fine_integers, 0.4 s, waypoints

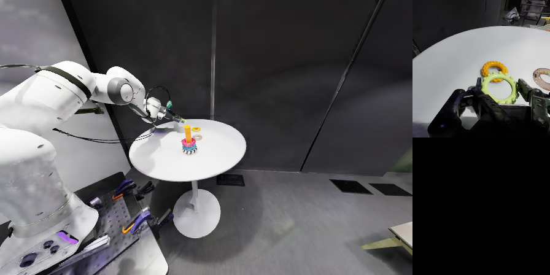R 749 392 108, 76 -41 -51, -47 -88 1, 64. Camera 192 -485 498, 61 63 -49, 72 -70 -1
74940,39185,10777,24596,-6030,14058,6361

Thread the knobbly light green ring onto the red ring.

70297,31402,16755,23438,-7830,13539,4396
